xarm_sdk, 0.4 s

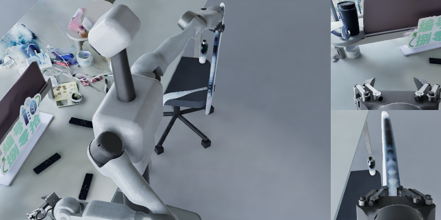R -131 -1059 248, 4 -63 -78, -100 -8 2, 17. L 300 327 229, 78 -23 -58, -28 -96 0, 89. Camera -525 1119 1811, 22 -67 -71, -95 -31 0
right.set_servo_cartesian([-130.6, -1058.9, 247.9, 178.6, -38.9, -84.5])
right.set_gripper_position(162)
left.set_servo_cartesian([300.2, 327.1, 229.2, 179.6, -54.5, -15.7])
left.set_gripper_position(850)

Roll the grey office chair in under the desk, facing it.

right.set_servo_cartesian([-61.9, -1072.4, 245.9, 179.2, -39.0, -83.8])
right.set_gripper_position(0)
